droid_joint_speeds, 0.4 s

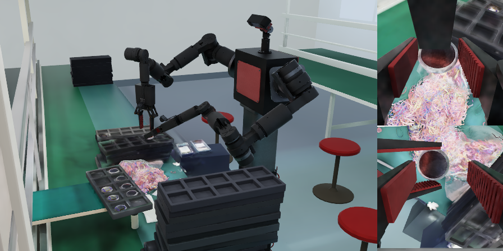R joints -28 80 83 -74 33 125 1, 500 -126 288, 0 0 -100, 64 -77 0, 55. L joints 30 78 -19 -95 -8 54 -67, 488 -114 252, 54 -65 -54, -77 -64 1, 44. Camera 938 1675 970, -32 -88 -34, -94 34 0

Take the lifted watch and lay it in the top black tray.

[-0.09, 0.04, -0.02, -0.05, -0.03, -0.06, 0.03, 0.35, 0.00, 0.00, 0.00, 0.00, 0.00, 0.00, 0.00, 0.55]
